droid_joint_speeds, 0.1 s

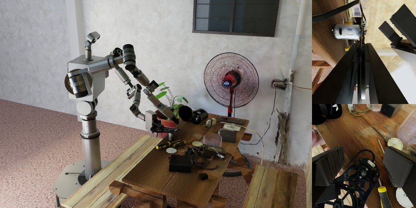R joints 24 65 -36 -84 58 28 85, 551 -137 141, 57 34 -74, 52 -85 0, 64. L joints 37 97 -12 -59 -109 -44 -36, 461 -105 72, 67 -74 0, 0 0 100, 6. Camera 617 -1835 875, -10 93 -34, 99 11 0

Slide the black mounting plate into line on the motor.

[0.00, 0.00, 0.00, 0.00, 0.00, 0.00, 0.00, 0.10, 0.01, 0.06, 0.05, 0.07, 0.09, -0.04, -0.16, 0.99]
